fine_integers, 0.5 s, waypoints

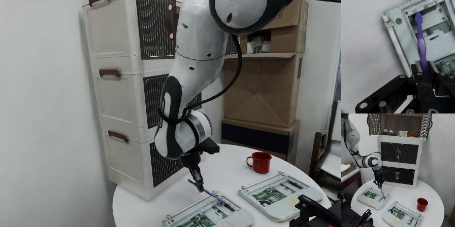R 546 70 99, -10 -23 -97, -92 38 1, 13. Camera 18 501 580, 82 -50 -26, -53 -84 -6
54554,6990,9851,16212,-24245,2014,1262

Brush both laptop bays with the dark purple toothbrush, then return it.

50416,6357,10461,16347,-24236,1816,24
